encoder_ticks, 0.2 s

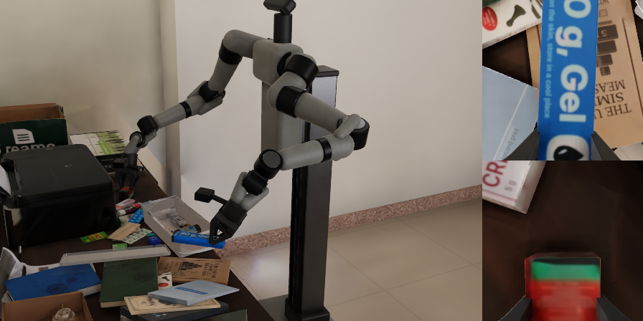R joints -14 36 -24 -88 -11 32 -53, 542 -205 28, 21 38 -90, 88 -48 1, 31. L joints 43 71 48 -118 29 35 -55, 402 435 127, 42 -32 -85, -60 -80 0, 27. Torso joints 697. Base. Camera 781 1713 832, -31 -89 -34, -94 33 0
1891,2455,1774,1047,1920,2407,1440,31,2542,2852,2593,705,2378,2441,1422,27,697,0,0,2048

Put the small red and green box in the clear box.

1892,2465,1771,1030,1924,2418,1439,26,2542,2852,2593,705,2378,2441,1422,21,697,0,0,2048
